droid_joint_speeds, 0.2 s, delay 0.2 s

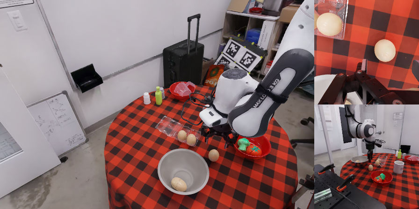R joints -5 36 2 -129 -12 167 -106, 524 -4 108, 2 -1 -100, -90 -43 -2, 72. Camera 302 498 743, 59 -51 -63, -69 -72 -5

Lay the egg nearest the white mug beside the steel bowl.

[-0.04, 0.01, 0.03, 0.01, 0.00, -0.02, -0.03, 0.20]
